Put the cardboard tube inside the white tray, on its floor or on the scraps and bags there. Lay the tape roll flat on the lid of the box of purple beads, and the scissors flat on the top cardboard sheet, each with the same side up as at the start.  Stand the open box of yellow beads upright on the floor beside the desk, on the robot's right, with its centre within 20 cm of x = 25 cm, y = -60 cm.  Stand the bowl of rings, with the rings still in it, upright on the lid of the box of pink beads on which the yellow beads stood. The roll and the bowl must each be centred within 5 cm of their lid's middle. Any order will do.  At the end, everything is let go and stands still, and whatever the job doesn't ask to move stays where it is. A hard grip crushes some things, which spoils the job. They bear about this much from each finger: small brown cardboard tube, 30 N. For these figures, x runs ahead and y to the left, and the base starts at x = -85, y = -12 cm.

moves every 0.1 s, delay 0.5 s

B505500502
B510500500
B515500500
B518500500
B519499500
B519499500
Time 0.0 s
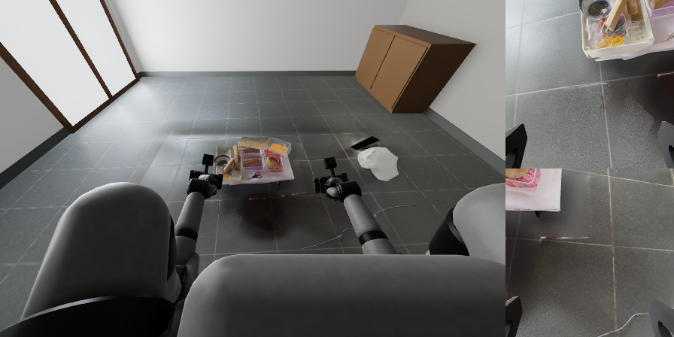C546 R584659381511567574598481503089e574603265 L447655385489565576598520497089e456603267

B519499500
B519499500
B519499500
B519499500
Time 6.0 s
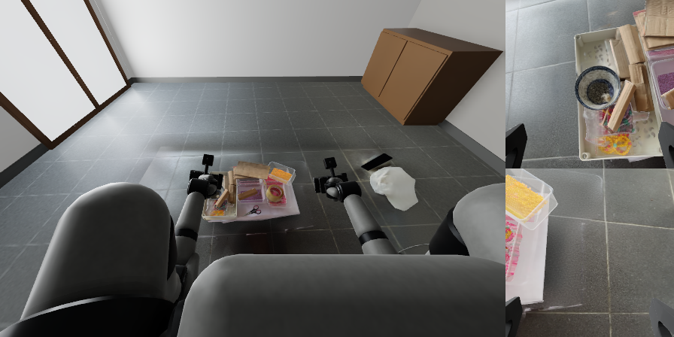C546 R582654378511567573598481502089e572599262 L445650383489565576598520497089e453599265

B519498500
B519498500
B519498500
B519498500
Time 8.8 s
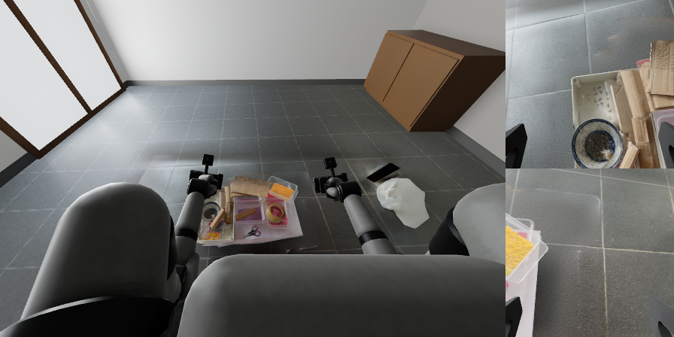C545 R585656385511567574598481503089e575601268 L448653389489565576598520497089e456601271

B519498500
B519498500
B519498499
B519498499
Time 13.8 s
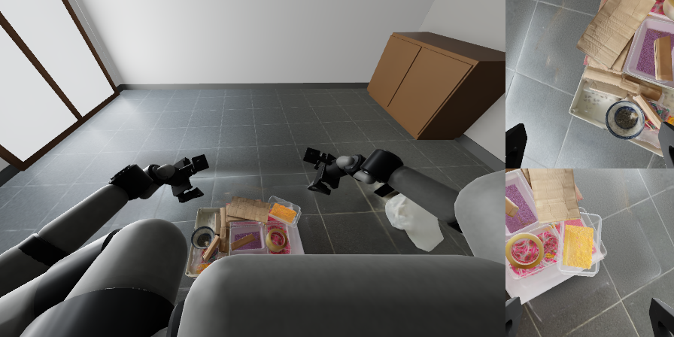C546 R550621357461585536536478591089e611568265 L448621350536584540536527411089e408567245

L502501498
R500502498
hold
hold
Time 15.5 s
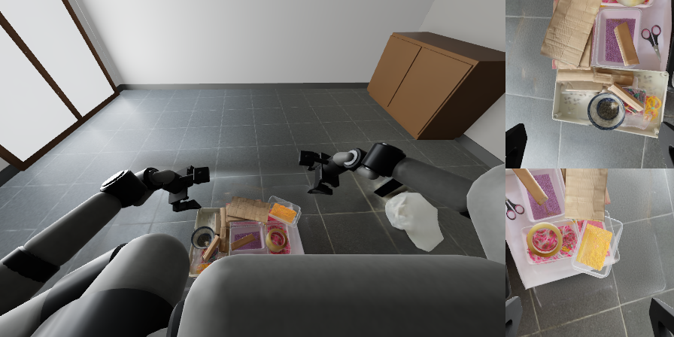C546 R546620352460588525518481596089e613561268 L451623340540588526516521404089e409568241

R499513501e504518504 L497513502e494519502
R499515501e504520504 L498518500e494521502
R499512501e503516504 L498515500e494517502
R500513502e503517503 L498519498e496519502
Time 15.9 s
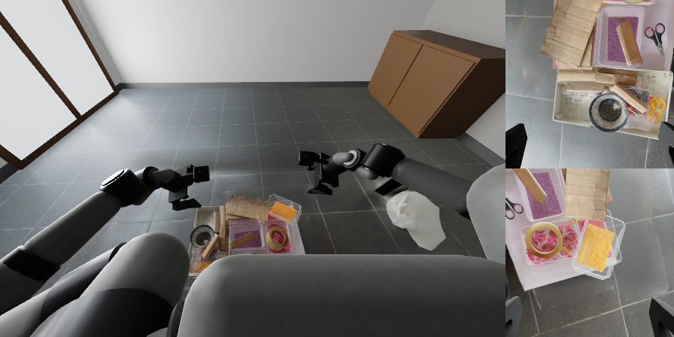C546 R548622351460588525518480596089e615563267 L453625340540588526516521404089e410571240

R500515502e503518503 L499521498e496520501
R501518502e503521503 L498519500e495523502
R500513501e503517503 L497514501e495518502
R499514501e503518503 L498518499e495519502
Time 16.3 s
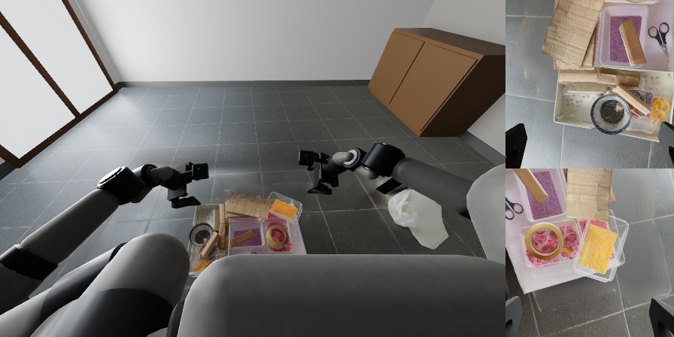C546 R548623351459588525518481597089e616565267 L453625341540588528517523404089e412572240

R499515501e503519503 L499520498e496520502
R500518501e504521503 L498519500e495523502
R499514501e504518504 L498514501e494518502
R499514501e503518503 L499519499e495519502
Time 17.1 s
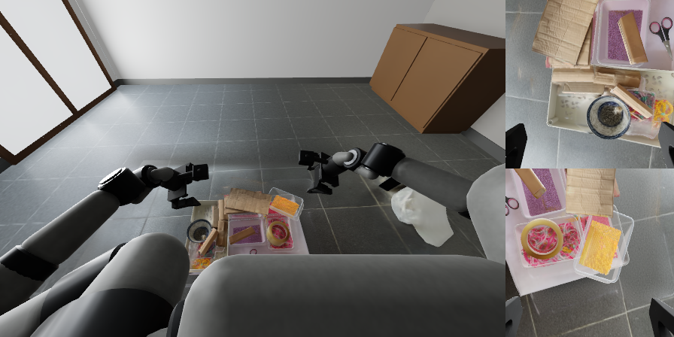C547 R548621353460588526519481596089e614562268 L452623343540588527516522404089e410570242

R499512502e503516504 L497515500e495517502
R500513502e503517503 L499519498e496519501
R501515501e503518502 L499520498e496520501
R501518501e504521503 L498519500e495523501
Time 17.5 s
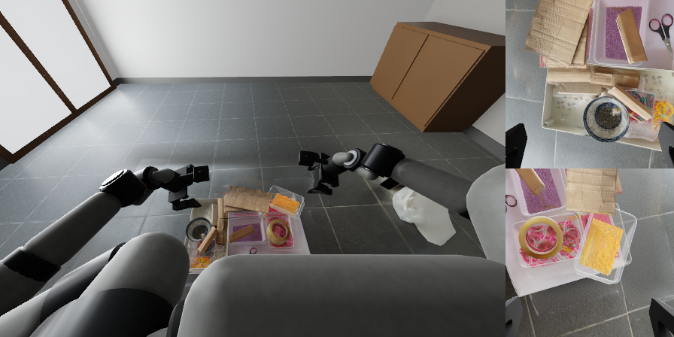C546 R549622351460588526519480596089e615563266 L453625340540588526516522404089e411571240

R500514501e504517503 L497514501e495518502
R499515501e503518503 L498518499e495519502
R500515501e503518503 L498519499e496520502
R501517501e504521503 L498520500e495523502
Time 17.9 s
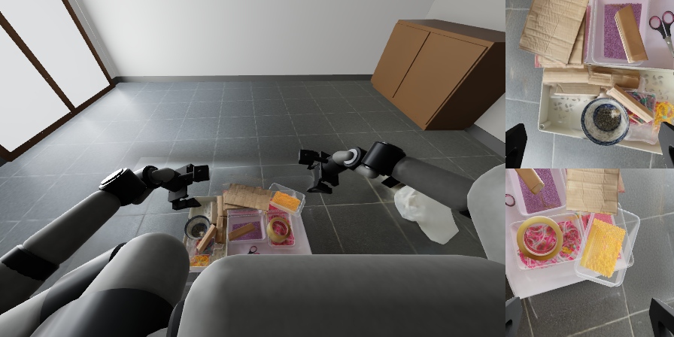C546 R549620352460588525517480596089e617562268 L454624339540588526517521404089e413570239

R500513501e504517503 L498514501e494518502
R499514501e503518503 L499518499e495519502
R500515501e503519503 L498519499e495520502
R500511502e504515504 L498512500e495516502
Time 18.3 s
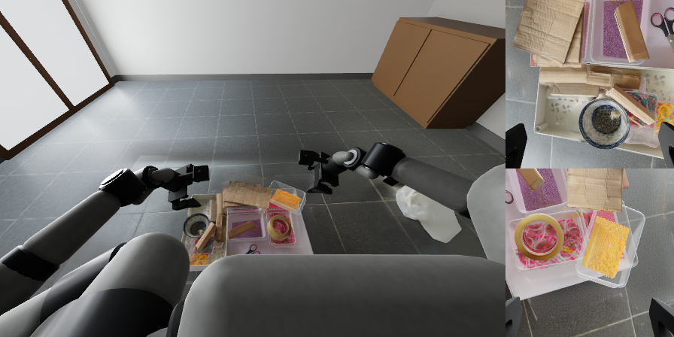C547 R546624350460588526518480596089e614565265 L451627339540588526516521404089e409573239

R500513502e504517504 L498514501e494519502
R500516501e504520504 L498518500e494521502
R499512501e504517503 L498516500e495517502
R500514501e503517503 L498519498e496519502
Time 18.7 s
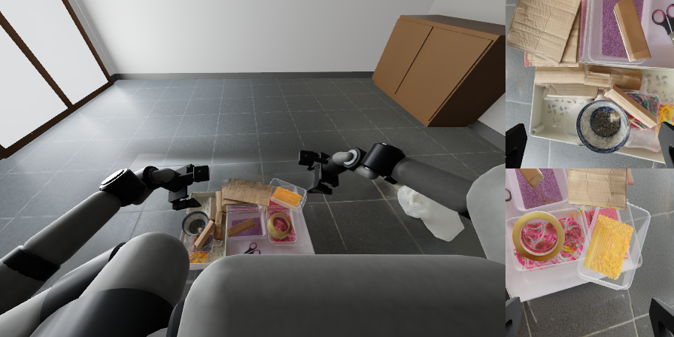C546 R552619349460588526518480596089e619560265 L457622338540588526516521404089e415568238

R500515501e503518503 L498520498e496520501
R500518501e503521503 L498519500e495523502
R500514501e503517503 L498514501e495518502
R499514501e503518503 L499518499e495519502
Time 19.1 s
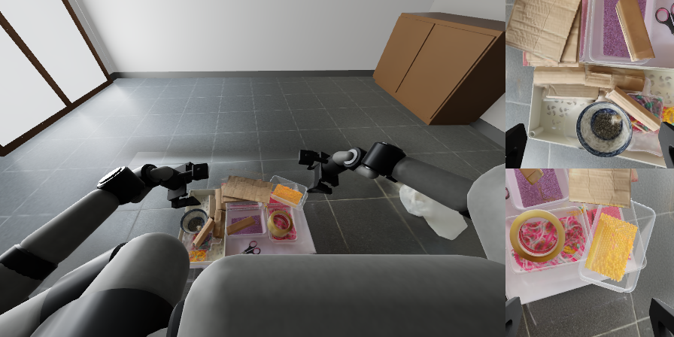C546 R545623350459588525518480596089e613565265 L450625339540588527516523404089e408572238

R499515501e503519503 L498519499e496520502
R500518501e504522503 L498519500e495523502
R499513501e504518504 L498514501e494518503
R499514501e503518503 L499519499e495519502
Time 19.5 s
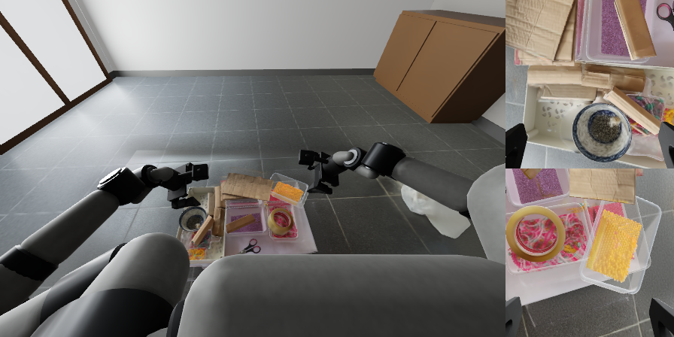C546 R548621350460588525518480596089e616562265 L453623340540588527516522404089e411570239

R499515501e503519503 L498519499e495520502
R500511501e504515504 L498512500e495516502
R500514501e504518504 L497513501e494519502
R499515501e504520504 L498519500e494521502
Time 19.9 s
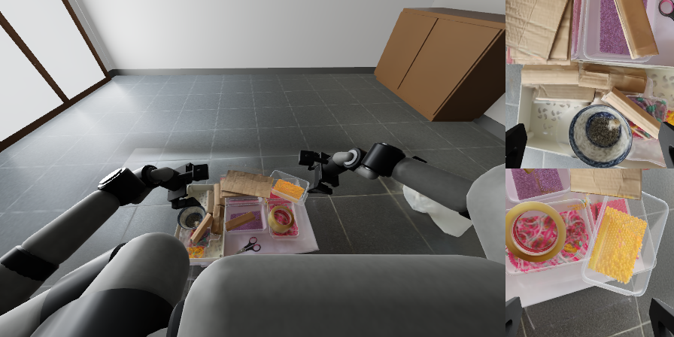C545 R546623353460588526519480596089e613564268 L451625343540588527516522404089e408572242

R499512501e503516504 L498516500e495517503
R500513502e503517503 L499519498e496519502
R500515502e503518503 L498519499e496520501
R500518501e503521503 L498520500e495523501
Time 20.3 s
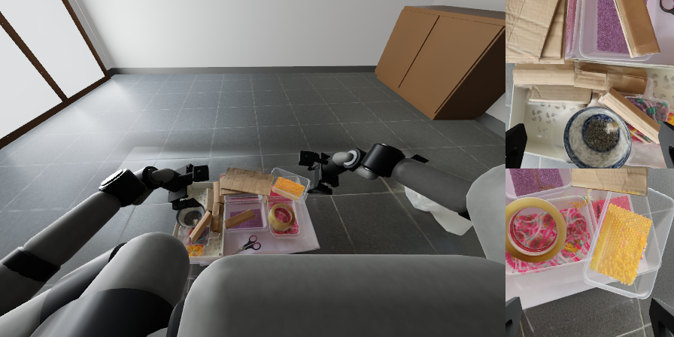C546 R547620351460588526518480596089e615561266 L452623340540588527517522404089e410569239

R500513501e504517503 L498514501e495518502
R499514501e503518503 L499518499e495519502
R499515501e503519503 L498519499e496520502
R500518501e504521503 L498519500e495523501
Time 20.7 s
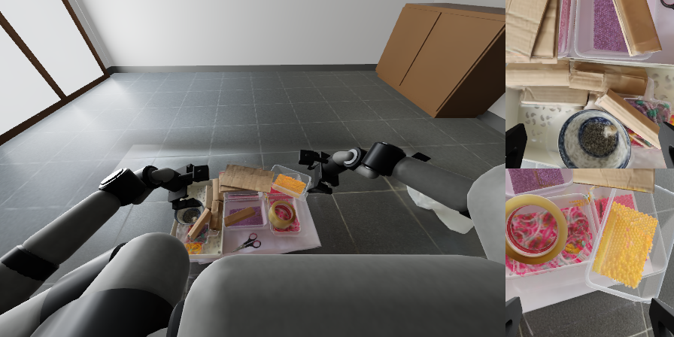C546 R548621351460588526518480596089e616562267 L453625340540588526516521404089e411570240

R499514501e504517504 L497514501e494518502
R499508501e503512503 L499512499e495513502
R500503502e503507503 L498507499e495508502
R500502502e503506503 L498505499e495507502
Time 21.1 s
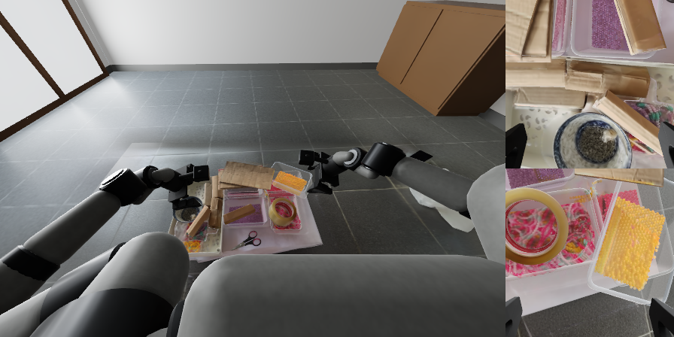C546 R549622351460588526518480596089e616563266 L454625340540588526516521404089e411571240

R500501502e503506503 L497505500e495507502
R501501503e504506504 L498506500e495508502
R501502503e504506504 L498505500e495508502
R500502503e504507504 L497504501e494508502
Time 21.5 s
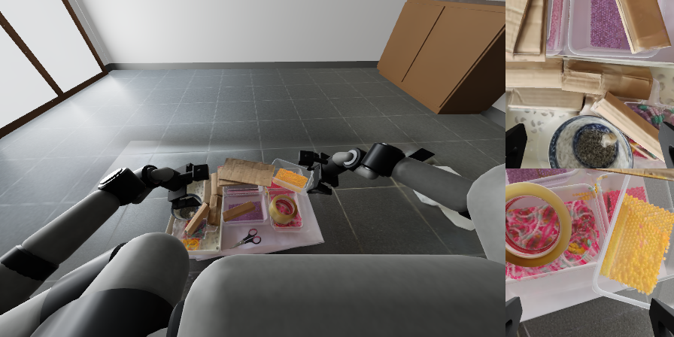C546 R549620353460588525518481596089e617561268 L454622342540588527516522404089e412568242

R499502502e504507504 L497504501e494508502
R499503502e503508503 L498508499e495509502
R501503501e503506502 L499509497e496508501
R501503501e503505502 L498506499e496507501
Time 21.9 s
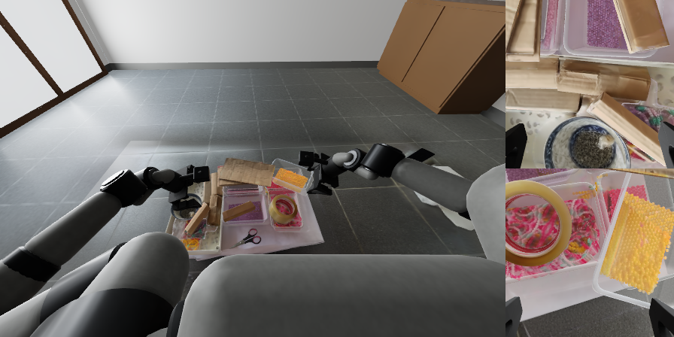C546 R549620353460588525518481596089e617561268 L454623342540588526516521404089e412569242

R500502501e503505503 L497506500e496507502
R500502502e503506503 L498505500e496508502
R500501502e503506503 L498503501e495507502
Re504504503 L498502501e495506502
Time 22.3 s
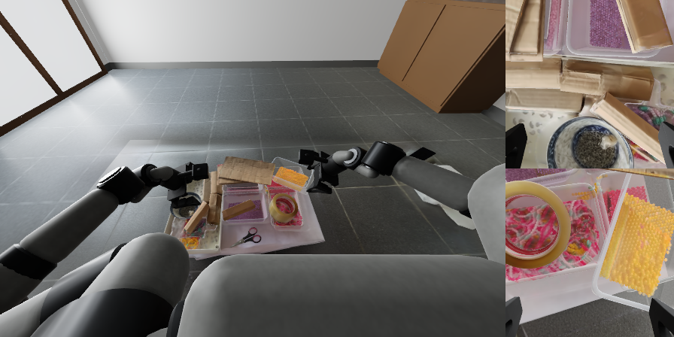C546 R550620350459588525518481596089e618562265 L455623339540588527516522404089e413569239

Re504504503 L498502500e495505502
Re504504503 L498502500e495505502
Re504504503 L498502500e495505502
Re504504503 L498502500e495505502
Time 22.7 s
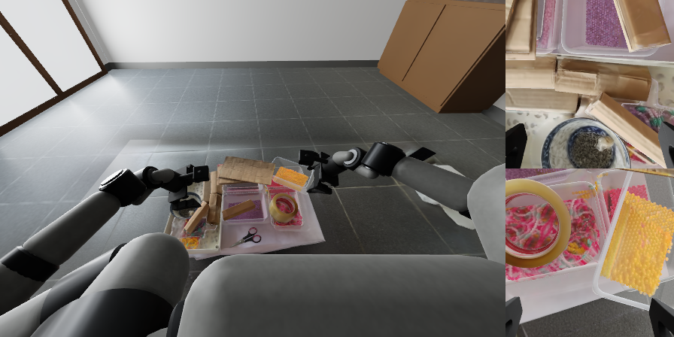C546 R550621350460588525518481596089e618562265 L455625339540588526516521404089e413570239

Re504503503 L498502500e495505502
Re504503503 L499502500e494505502
Re504503503 Le494504502
Re504503503 Le494504502
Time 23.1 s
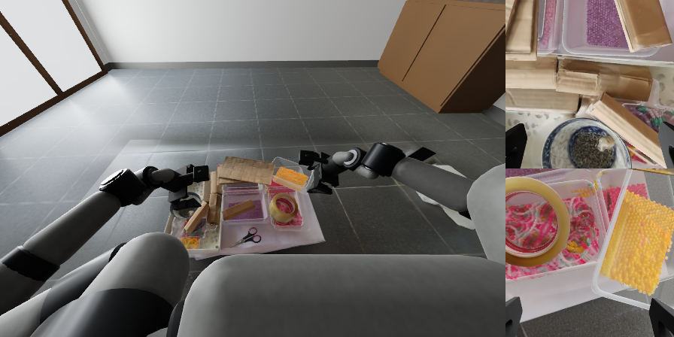C546 R550621350460588526518480596089e618562265 L455624339540588526516521404089e413570239

Re504503503 Le494504502
R497504503500502499494
R494507505500504498494
R483515510498510496475
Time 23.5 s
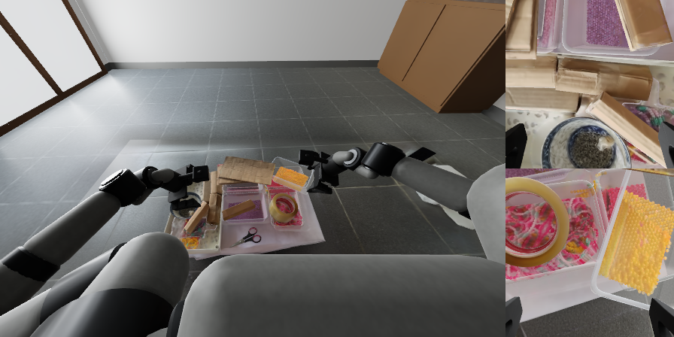C546 R550621350460588526518480596089e618563265 L455625339540588526516521404089e413570239

R477518518498515493478
R469516522499516494469
R468513525500516494481
R477509519501512495483
R482505511501507497494
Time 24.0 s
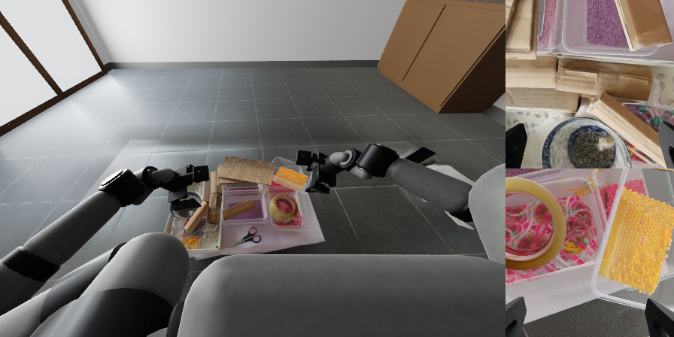C546 R550624351464590527523481595078e614566268 L455625339540588526516521404089e413570239

R494502506501503498500
R500503503
R501502501
R501502500
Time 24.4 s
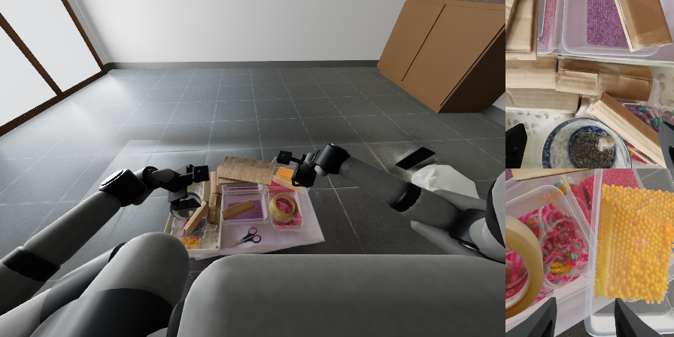C546 R540631358480594529543482589039e601575280 L455625339540588526516521404089e413570239

R501502500
R501502500
R501502500
R501502500
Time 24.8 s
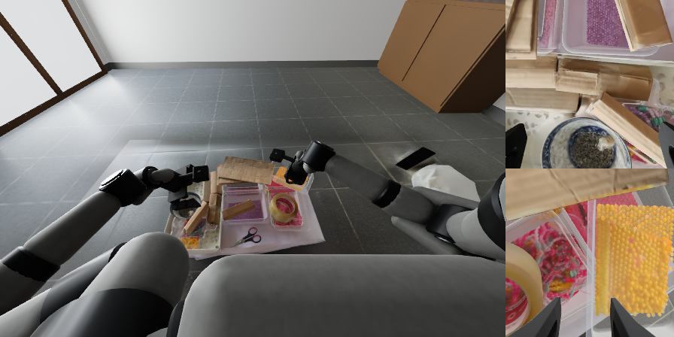C546 R537632361482594530546481587034e595577283 L455625339540588526516521404089e413570239

hold
hold
hold
hold
hold
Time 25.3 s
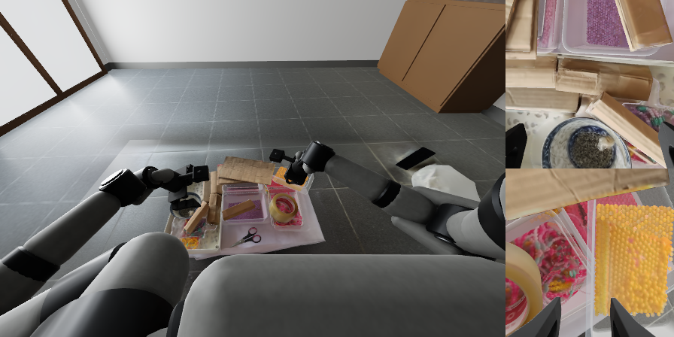C546 R537632361483594530546480587034e595577283 L455625339540588526516521404089e413570239

R499509503
R498517506
R496525510
R490529511
R492525508
R493516506
R495505505501501502466
R498499504501501501466
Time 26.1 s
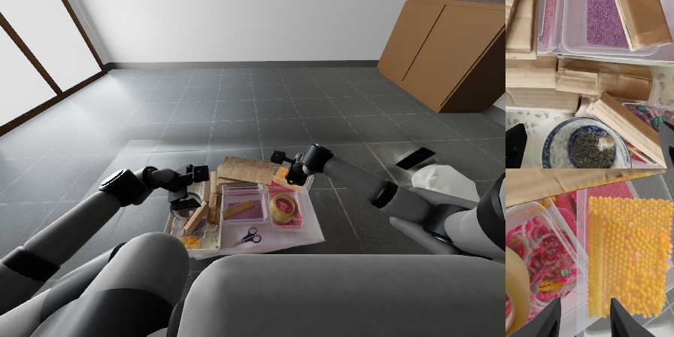C546 R538636363485594531546479586034e594578284 L455625339540588526516521404089e413570239

R499497503501501501480
R497498502
R497498502
R497498502
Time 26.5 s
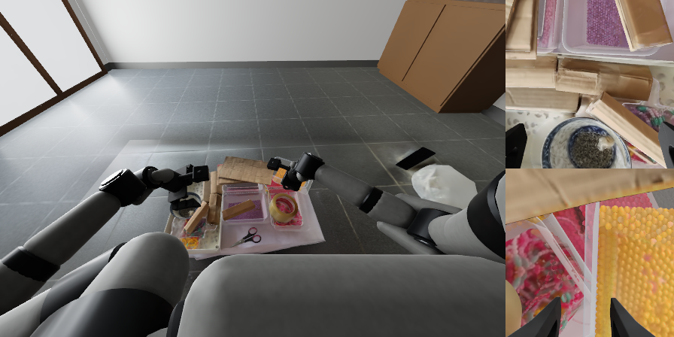C546 R536646364484594530546480587027e590582284 L455625339540588526516521404089e413570239

R501496502
R507495502
R520497500
R533499500
R536494499
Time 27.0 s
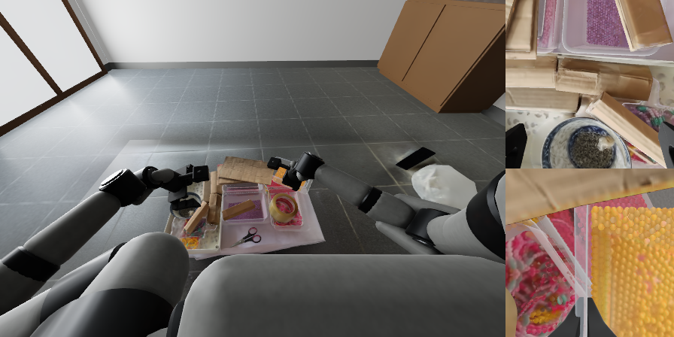C546 R536645365484594530546480586002e589582284 L455625339540588526516521404089e413570239

R532487497
R519487497
R513490500
R505496499
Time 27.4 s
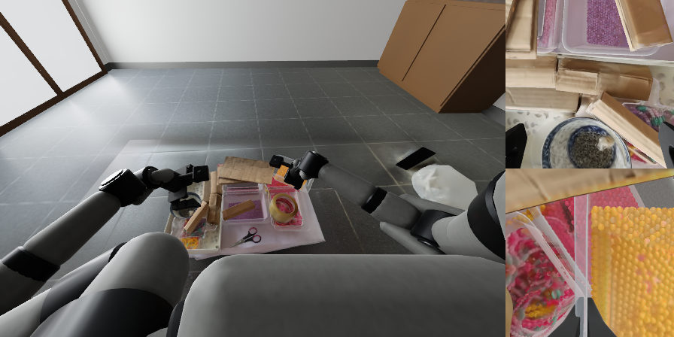C546 R540643366483593532547479586002e592582282 L455625339540588526516521404089e413570239

hold
hold
hold
R507500497
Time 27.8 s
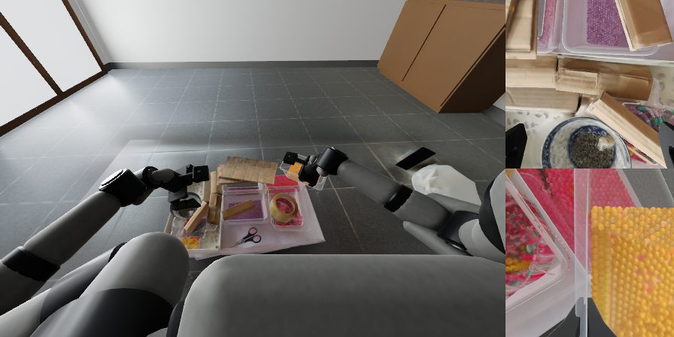C546 R551639366484593532547479586002e599578280 L455625339540588526516521404089e413570239

R515500495500501500498
R534502487499504499498
R547503481499506500498
R561505476499507499498
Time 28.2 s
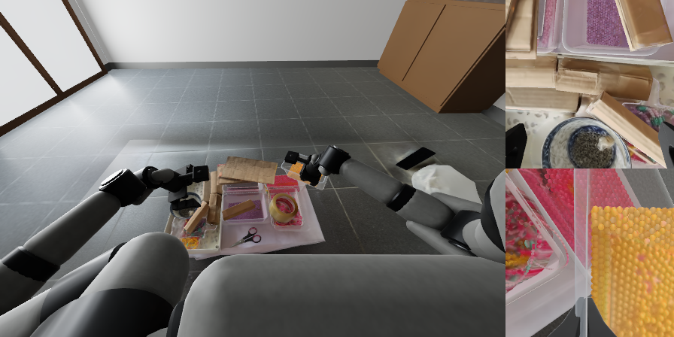C546 R551638366484594532547479586002e600577279 L455625339540588526516521404089e413570239

R566507473499508498498
R565507471498508498498 Le497495502
R564507470498507498498 Le497494502
R562512469499507498498
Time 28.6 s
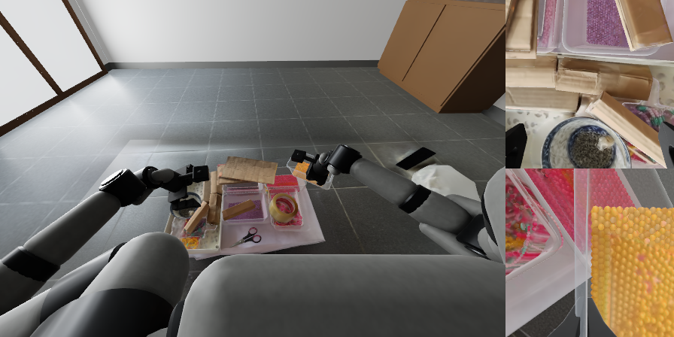C546 R559636363483593532549479585002e605575275 L455625339540588526516521404089e413570239

R561517468498508498498 L500502499
R549538465497508499498
R539553466497508499498e501508477
R522567467497508501498e493521484 L494505497502503501493
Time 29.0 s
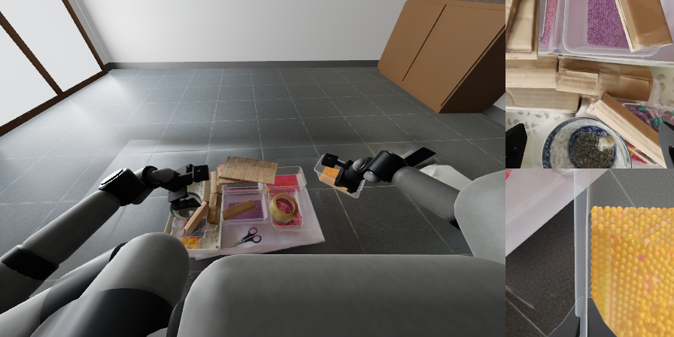C546 R584635355487593534559480578002e616571260 L455624339540588526516521404089e413570239

R511569473498507500498 L487509494503505502493
R504567482500506500498 L471522485506511504474
R502565487501506500498 L459530478509516506478
R504564492501505500498 L451537473510515507467
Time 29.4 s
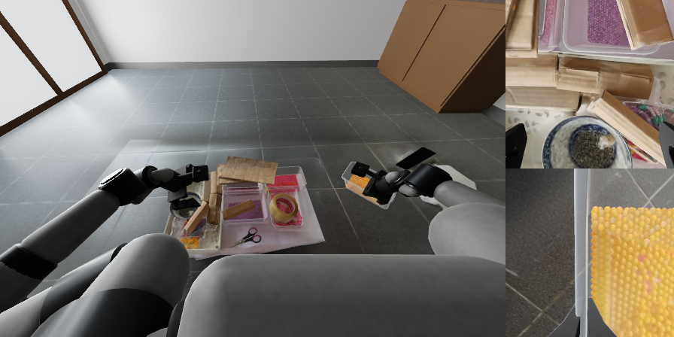C546 R607641345493593536566477572002e622568248 L455625339540588526517521404089e413569239

R501565495501503500498 L454536473510516507479
R497559499 L467525482507511505483e512518488
R495552503 L479515489505507503495e512519494
R495536506 L495503498504504500500
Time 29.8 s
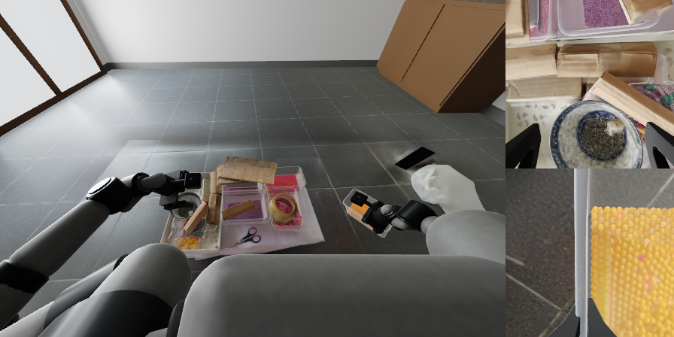C546 R612669333496594533573480566002e616578244 L446628337539587529503531405064e414572233

R495524506 L496499502
R496517505 L501498503
R498515503 Le509514499
R497510501 Le509514499
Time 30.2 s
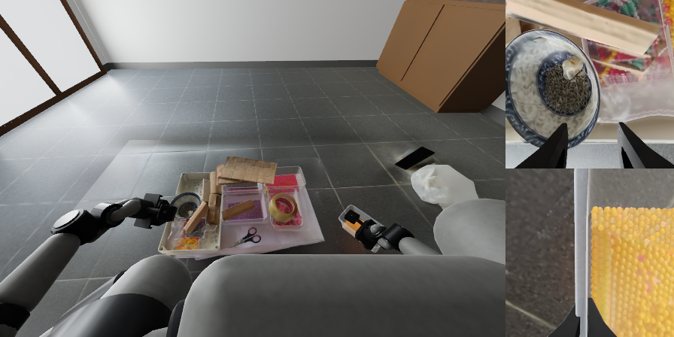C546 R614695330497595533575480563002e606591247 L430641327537588532483540410032e418576226

R499504502 L502499501
R501500502
R501500502
R501502500
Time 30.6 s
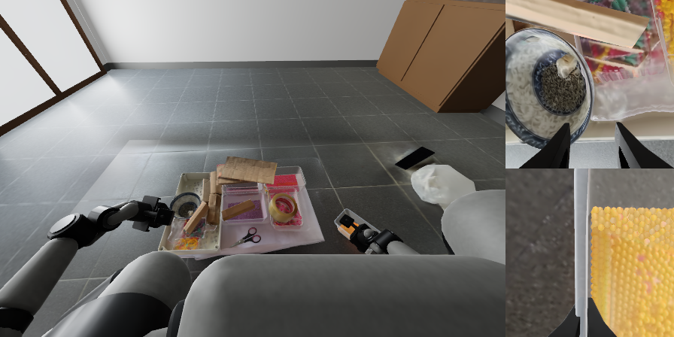C546 R613704331497594533575480563002e599596254 L428642327537587533481541411030e420579225

hold
hold
hold
L500502499
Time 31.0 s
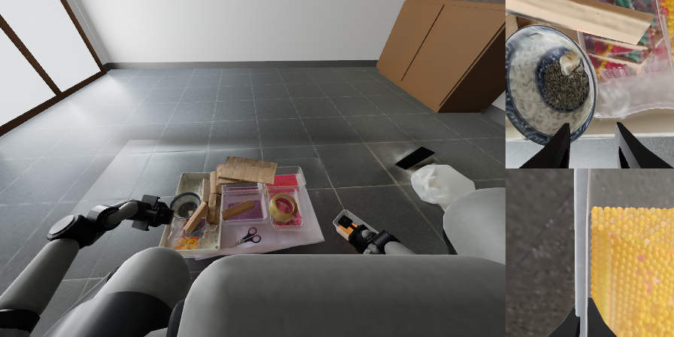C546 R612706331496594533575480563002e597597255 L428641327537587533481542411030e421581225

L500502499
hold
hold
hold
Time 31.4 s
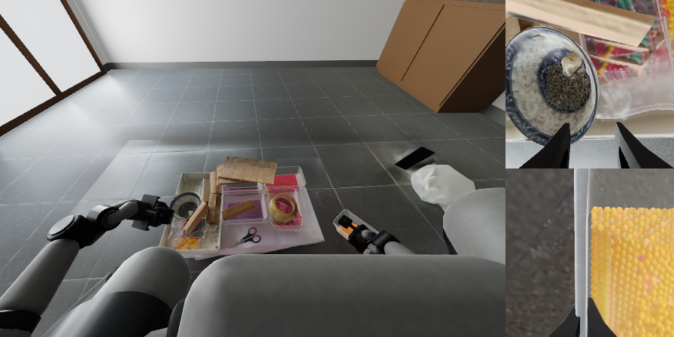C546 R612706332497594534575480563002e597597255 L428641327537587534481542411030e421581225

R500501500500500500532 L503509503
R500501500500500500532 L507516506500498500500
R500501500500500500524 L508523511500496500500
R500501499500500501506 L507526515501494500500
R500494496 L505519513501496500500e504510510
R501486492 L499512511501497501500e505509508
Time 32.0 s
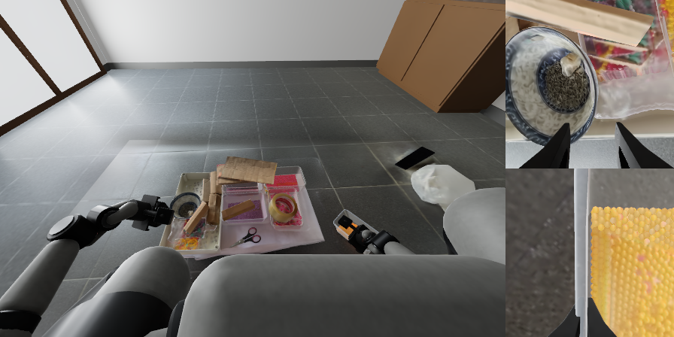C546 R612706332497594534575479563006e597597255 L429642327537587533480542411030e422582225

R501466487499498500500 L497505508501498501470
R503453479498496500500 L497502503501498500470
R502441484498490501500 L496501502501498500485
R501436489497486501500 L495500503
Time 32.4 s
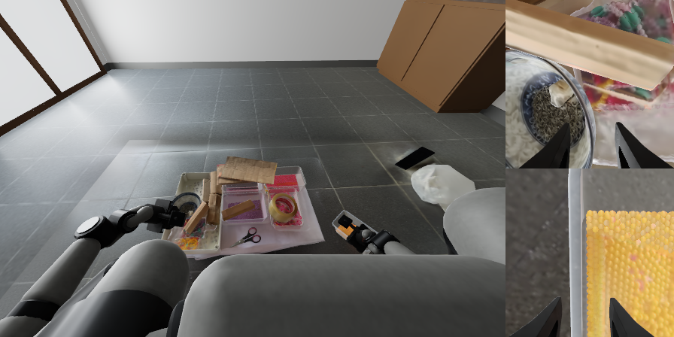C546 R612705332497594535575479563033e598596254 L434651330537587533483541411030e422583228

R496434491497484503500 L495500503
R499442490497486502500 L496501502
R496468488496489501500 L497501501
R486482484494488501500 L496494502
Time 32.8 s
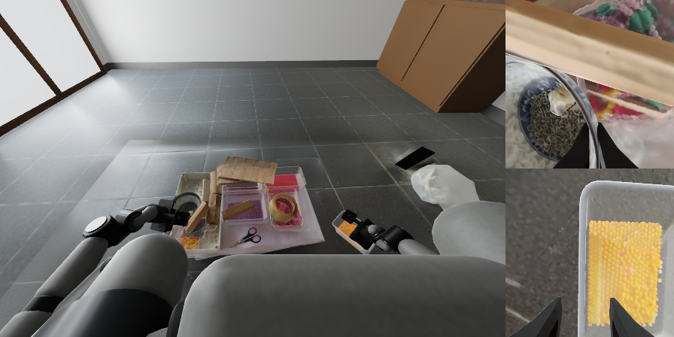C546 R610688330493593536573480566033e609587245 L435654331536587533483542411004e423585230

R489486483495492503500e503431546 L497494502
R501461492497490499500e494419543 L499490502
R505452510502492499500 L502475503
R500460514503493499500 L501460505
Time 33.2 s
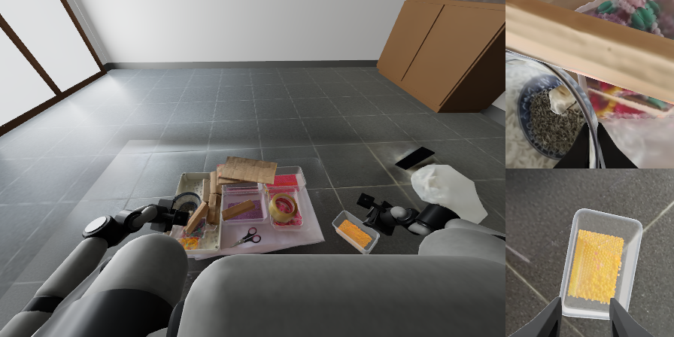C546 R611659332485592536560480577033e624562244 L435654332536587534484542411004e423585230

R500486500 L502466505
R497503491497500501500 L504481501
R498504495 L504493499
R498503496 L504497499e503505500
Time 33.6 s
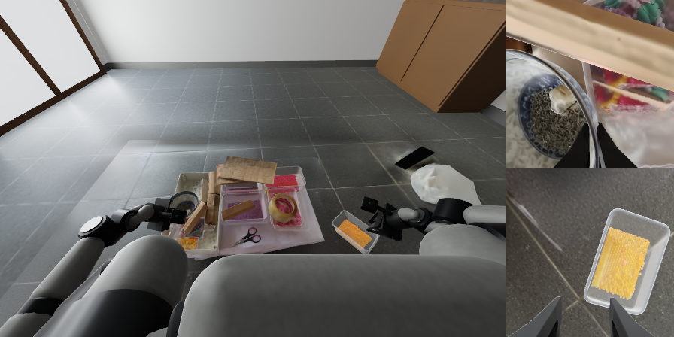C546 R607651325477593527551487585033e625538257 L432650332535587535486542410004e423585229

R499503496 L503499500e503505500
R499503496 L503498501
R499503497 L503497502
R498502498 L504498501
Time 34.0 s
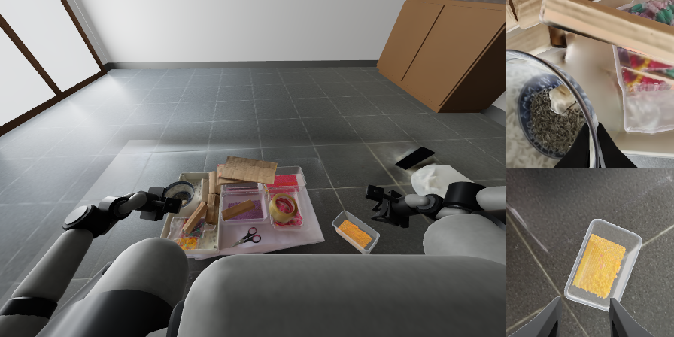C546 R608643328477593529546484587033e623528261 L432639334535587535485542411004e422583228

R499502498 L503499501
L502500500
hold
hold
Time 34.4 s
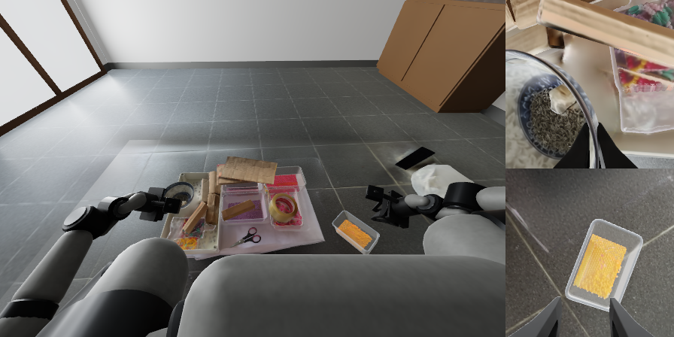C546 R608643328477593529547485587033e623528261 L432639333535587535486542410004e423584228

hold
hold
L503494501
L506487502
